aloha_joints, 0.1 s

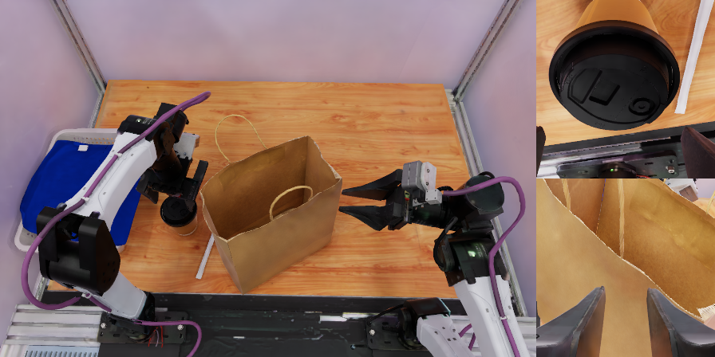R joints 8 39 43 3 -72 -4, 164 -122 343, 18 98 4, 97 -18 17, 30. L joints -13 90 79 -72 0 0, 261 245 143, 10 -3 -99, -22 -98 0, 85. Camera -162 11 959, 51 2 -86, 2 -100 0
[-0.226, 1.579, 1.371, -1.253, 0.001, 0.000, 0.99, 0.141, 0.680, 0.748, 0.052, -1.258, -0.063, 0.34]

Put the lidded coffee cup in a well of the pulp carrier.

[-0.225, 1.586, 1.256, -1.109, 0.004, 0.001, 1.00, 0.141, 0.680, 0.748, 0.052, -1.258, -0.063, 0.36]
